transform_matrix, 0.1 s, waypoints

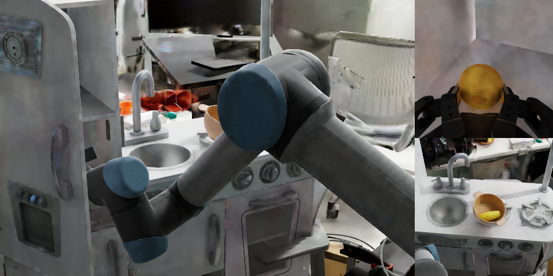R 865 247 219, 87 3 -49, 4 -100 0, 50. Camera -196 916 835, 63 -69 -36, -74 -67 0
matrix: 0.485 0.038 0.873 0.865 0.019 -0.999 0.033 0.247 0.874 0.000 -0.486 0.219; gripper: 0.050

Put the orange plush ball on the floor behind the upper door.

matrix: 0.500 0.031 0.866 0.867 0.014 -1.000 0.028 0.247 0.866 -0.002 -0.500 0.214; gripper: 0.010
